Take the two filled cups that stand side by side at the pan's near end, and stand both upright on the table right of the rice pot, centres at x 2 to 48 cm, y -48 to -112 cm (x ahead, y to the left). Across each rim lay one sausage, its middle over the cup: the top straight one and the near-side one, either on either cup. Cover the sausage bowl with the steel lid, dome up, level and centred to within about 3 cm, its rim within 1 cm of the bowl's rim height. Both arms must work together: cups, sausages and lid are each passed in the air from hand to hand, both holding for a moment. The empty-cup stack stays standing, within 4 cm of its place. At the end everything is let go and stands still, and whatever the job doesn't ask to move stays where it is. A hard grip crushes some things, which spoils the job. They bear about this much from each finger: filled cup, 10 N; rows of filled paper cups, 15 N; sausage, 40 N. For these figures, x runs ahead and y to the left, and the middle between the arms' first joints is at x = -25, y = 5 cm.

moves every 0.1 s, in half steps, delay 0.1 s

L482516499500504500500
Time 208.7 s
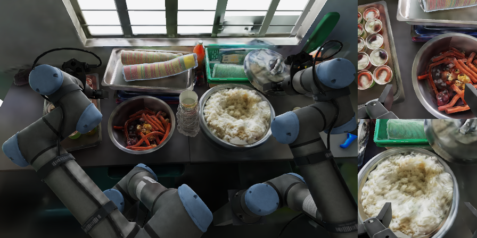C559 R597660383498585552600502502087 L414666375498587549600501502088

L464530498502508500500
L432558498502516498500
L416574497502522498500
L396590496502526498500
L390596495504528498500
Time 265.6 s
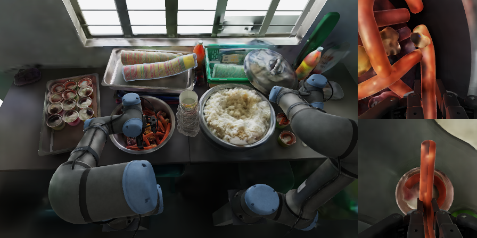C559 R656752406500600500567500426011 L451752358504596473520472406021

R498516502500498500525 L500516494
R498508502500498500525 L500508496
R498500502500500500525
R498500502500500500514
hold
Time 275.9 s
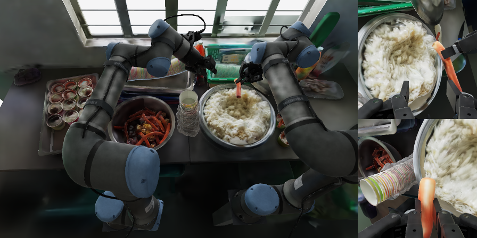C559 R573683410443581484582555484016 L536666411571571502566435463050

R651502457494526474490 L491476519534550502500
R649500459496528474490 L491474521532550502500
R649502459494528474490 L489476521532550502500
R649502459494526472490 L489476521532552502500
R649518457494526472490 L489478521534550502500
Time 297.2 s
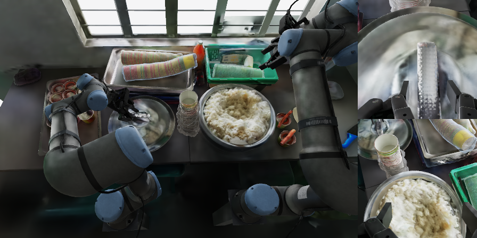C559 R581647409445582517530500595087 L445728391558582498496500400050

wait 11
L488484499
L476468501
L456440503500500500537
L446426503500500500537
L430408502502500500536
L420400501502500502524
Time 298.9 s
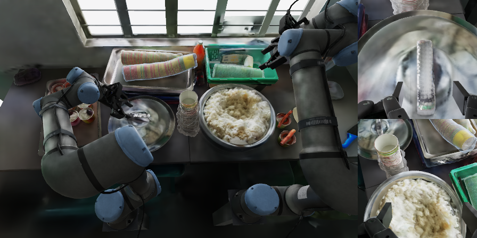C559 R581647409445582517530500595087 L438717391558582497496500400070

L420402501502500502512
L428410502
L448436501
L460452502
L480480501
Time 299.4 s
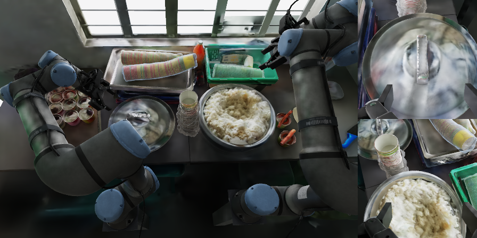C559 R581647409445582517530500595087 L422698391557582498496500400088

L490492501
hold
hold
hold
hold
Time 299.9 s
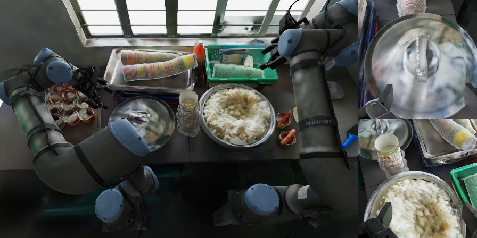C559 R581647409445582517530500595087 L421696391557582498496500400088

hold
hold
hold
hold
hold
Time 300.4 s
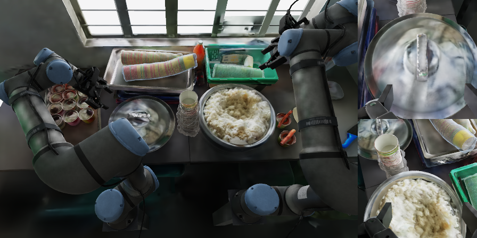C559 R581647409445582517530500595087 L421696391557582498496500400088

hold
hold
hold
hold
hold
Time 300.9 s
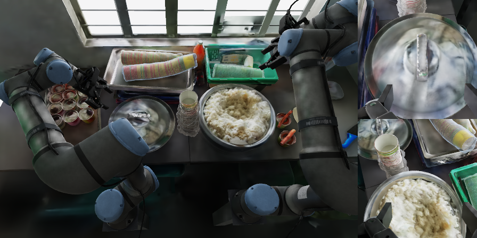C559 R581647409445582517530500595087 L421696391557582498496500400088

done
